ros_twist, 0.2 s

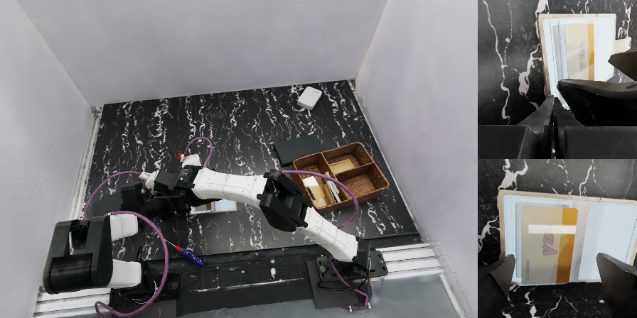R 263 122 33, 51 -9 -86, 10 -98 16, 87. L 242 184 17, 50 -67 -55, -9 -67 73, 0. Camera -143 26 891, 54 -4 -84, -10 -99 -2

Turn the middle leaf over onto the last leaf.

right_twist: {linear: {x: 0.006, y: -0.002, z: -0.010}, angular: {x: 0.03, y: 0.01, z: -0.06}}
right_gripper: {position: 0.088}
left_twist: {linear: {x: 0.000, y: 0.000, z: 0.000}, angular: {x: -0.02, y: 0.00, z: 0.00}}
left_gripper: {position: 0.000}
